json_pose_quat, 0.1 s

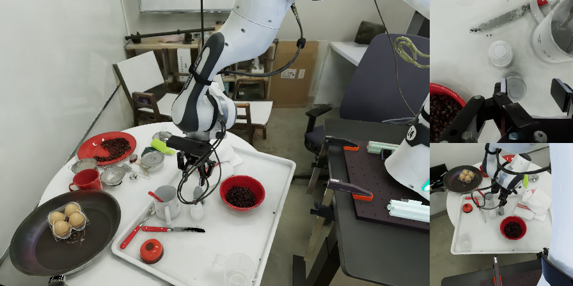R 594 -4 113, 5 31 -95, 99 -17 0, 53. Camera 361 566 731, 21 -78 -59, -96 -26 0
{"arm": {"position": [0.594, -0.004, 0.113], "rotation": [0.103, -0.755, -0.636, -0.123], "gripper": 0.053}}

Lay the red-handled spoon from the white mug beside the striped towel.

{"arm": {"position": [0.615, 0.007, 0.129], "rotation": [0.175, -0.732, -0.619, -0.225], "gripper": 0.054}}
